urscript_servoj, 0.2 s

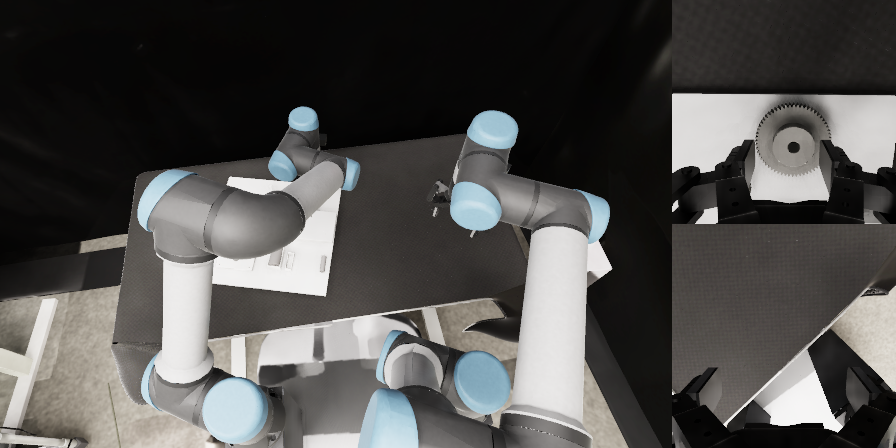R joints -205 -117 116 -89 -91 18, 323 -254 306, -2 0 -100, -68 -73 1, 85. L joints -207 -55 89 -124 -90 -15, 655 65 51, 0 1 -100, -22 -98 -1, 46. Camera -118 43 1085, 51 -3 -86, -10 -99 -2
servoj([-3.5725, -2.0480, 2.0325, -1.5466, -1.5818, 0.3145]) # right
rq_move(0) # right
servoj([-3.6159, -0.9617, 1.5581, -2.1704, -1.5655, -0.2533]) # left
rq_move(118) # left

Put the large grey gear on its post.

servoj([-3.6214, -0.9588, 1.5503, -2.1664, -1.5654, -0.2560]) # left
